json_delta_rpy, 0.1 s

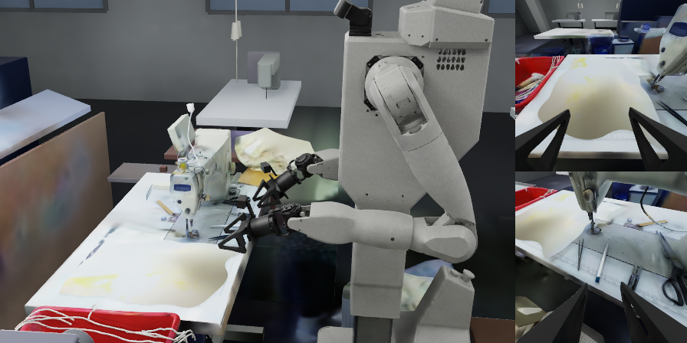R 405 -100 86, 76 35 -54, 42 -91 1, 50. L 450 249 117, 93 1 -36, 1 -100 0, 89. Camera 141 1729 869, 14 -93 -34, -99 -14 0

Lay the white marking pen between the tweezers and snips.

{"done": true}
